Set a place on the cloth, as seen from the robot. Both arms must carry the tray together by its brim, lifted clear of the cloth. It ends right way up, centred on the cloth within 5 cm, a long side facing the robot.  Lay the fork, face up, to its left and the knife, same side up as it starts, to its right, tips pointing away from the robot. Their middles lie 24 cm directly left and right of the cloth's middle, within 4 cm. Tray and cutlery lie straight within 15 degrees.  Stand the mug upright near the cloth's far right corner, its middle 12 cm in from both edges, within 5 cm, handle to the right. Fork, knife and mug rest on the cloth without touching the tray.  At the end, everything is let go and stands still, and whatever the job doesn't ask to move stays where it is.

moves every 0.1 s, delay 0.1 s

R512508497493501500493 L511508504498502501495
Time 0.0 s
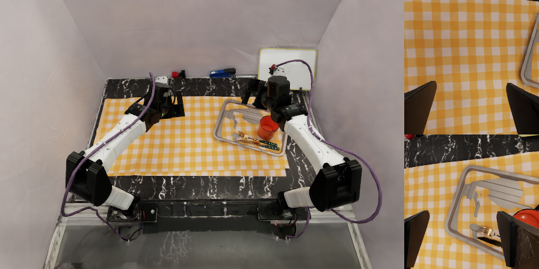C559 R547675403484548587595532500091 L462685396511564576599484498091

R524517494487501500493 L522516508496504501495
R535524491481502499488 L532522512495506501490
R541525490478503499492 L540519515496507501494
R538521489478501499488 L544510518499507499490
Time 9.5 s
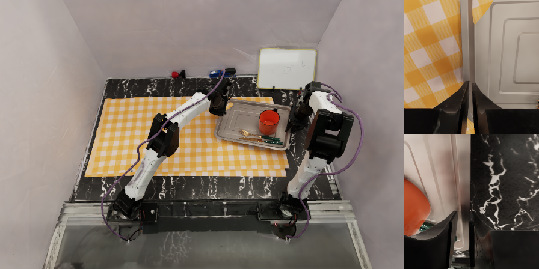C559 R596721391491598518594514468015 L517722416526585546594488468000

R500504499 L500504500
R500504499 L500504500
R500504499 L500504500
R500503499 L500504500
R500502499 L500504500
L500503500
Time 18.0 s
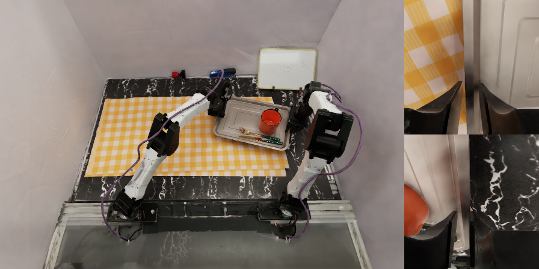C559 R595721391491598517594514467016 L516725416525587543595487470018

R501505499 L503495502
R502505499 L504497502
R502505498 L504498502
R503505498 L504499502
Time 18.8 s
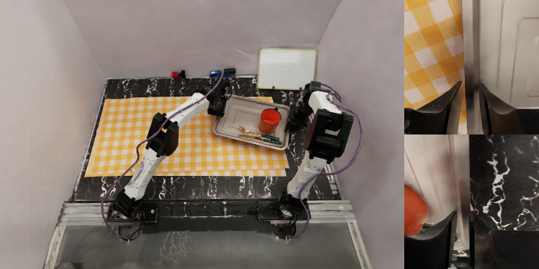C559 R594721391490598518593516468016 L515723417525586545595489469018

R501505497 L503498500
R501504497 L503499500
R501504497 L503498500
R501503497 L503498500
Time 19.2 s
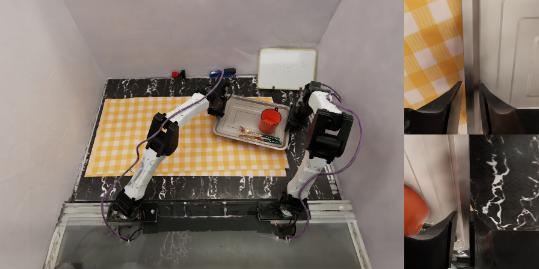C559 R595721391490598518593515468016 L515724417525586545594489469018

R501503497 L502498500
R501502498 L502498500
R501501498 L502498500
R501501498 L502498500
R501501498 L502498500
R501501498 L501498501
L501498501
L501498501
L501498501
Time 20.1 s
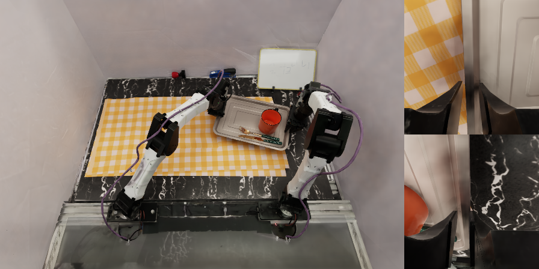C559 R595722391490598517593515467016 L515724417525586545594489468018

L501498501
L501498501
R487498500500498500490 L487492498500498499490
R475496501 L474486496500496500490
R475496501 L475487495500497500490
R467493502500497500490 L466486495500496500490
R464490503502498501490 L464491495501497500490
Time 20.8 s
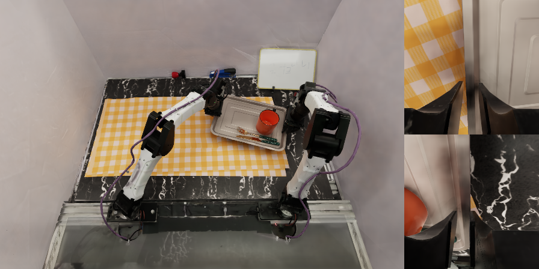C559 R591723391491599515594513469016 L511719415526585546595487471016

R458490503502497501490 L457502490499497501486
R455489503503497501490 L453506491499497502486
R455488504503497501490 L453508493500497502486
R456487505504497501490 L454509494501497502490
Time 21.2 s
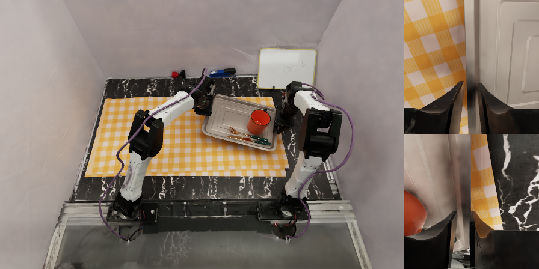C559 R579723391490599512596513473016 L498716412524585546596487475015

R456487505504497501490 L455511493501497501490
R455488506504498501490 L454511493501497501490
R455488506504498502490 L454512494501497501490
R455488507504498502490 L454513494500497502490
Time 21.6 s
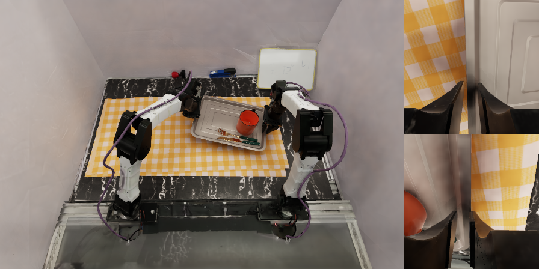C559 R568723392491599512597512477016 L487716410522585547597486479015

R455489509504497502490 L455514494500497502490
R454489510504497502490 L454515493500497502490
R453490511504496502490 L452517492500497502490
R451492510503496503490 L451518491499496503490
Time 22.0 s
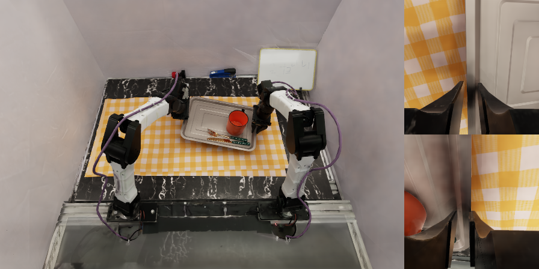C559 R555723392491599513597511481016 L472716408522584549597485483015

R451493509502496503490 L451519490499497503490
R452493509502496503490 L452519490498497503490
R452492508502496503490 L452520489498497503490
R452492506501496503490 L452521488498497503490
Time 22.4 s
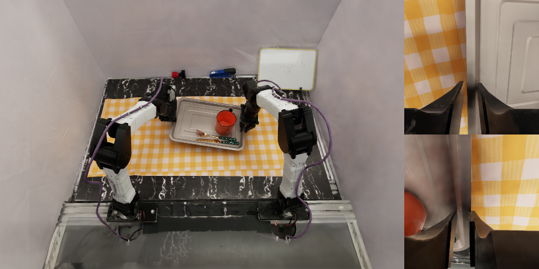C559 R541724394491599514598511485016 L459717406519584551598485487015

R452492505501496503490 L453522487497497502490
R452492503500496503490 L453523486497497502490
R452493503500496503490 L453524486497497503490
R452493502500496503490 L453526485496497503490
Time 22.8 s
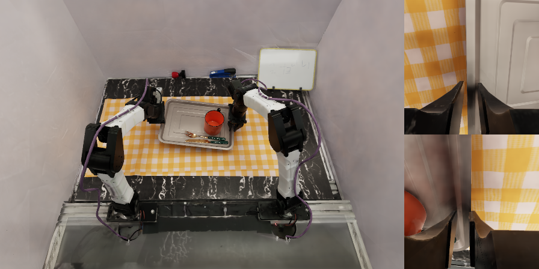C559 R528725396490598515599512490016 L445717404517583553599485492015

R460500501499497503490 L461533486496498503490
R467507499499498503490 L469540488496499502490
R479513498499499503490 L482546489496500502490
R485515498499499503490 L490548492496501502490
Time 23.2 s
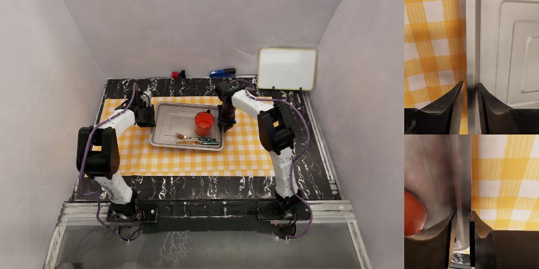C559 R518727397490598514599511493016 L435720402515583554599485495015

R490513499500500503490 L494545496497501503490
R492513498500500503490 L496545497496501503490
R492510496499500503490 L496542494495501503490
R492505495498499504490 L496538492494501503490
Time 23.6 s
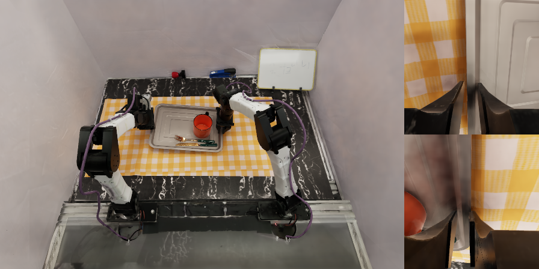C559 R517732398490598515599511494016 L433725402515582555599485495015

R492504493497499503490 L495535490494501503490
R492504493497499503490 L495534490493500503490
R492504493497499503521 L495534489493500503520
R492504493497499503521 L496534489493500503520
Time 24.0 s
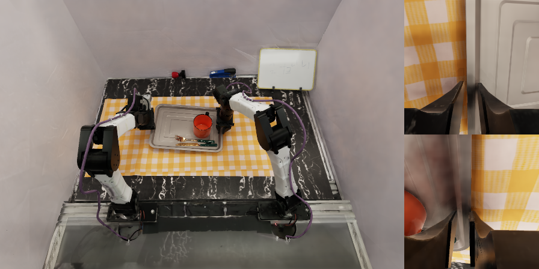C559 R517732398490598516599511493016 L433726402515581556599485495015

R493504493497499503520 L496532489493500502519
R494504494498499503500 L497529484491500501500
R495503495498499503500 L498522484491500501500
R495502497498499503500 L499511488494500500500
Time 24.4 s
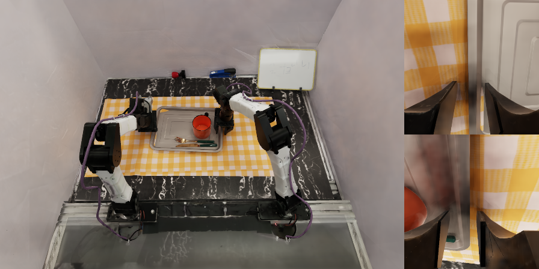C559 R517733397490598515599511493036 L432732402513582555599487495033

R495501499 L500505492496500500500
R496486499 L499491490495499500500
R497473499500498502500 L499477489495499500500
R498459500503490501500 L498476488493491498500
